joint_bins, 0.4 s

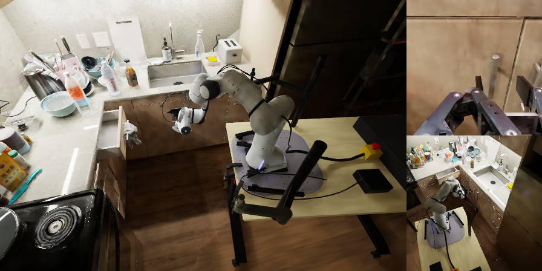R joints -48 75 5 -82 -139 125 -19, 610 472 -167, 94 17 -31, 18 -98 0, 48. Camera -673 349 881, 70 -4 -72, -5 -100 0

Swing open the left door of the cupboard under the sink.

124 141 128 151 127 137 122 139
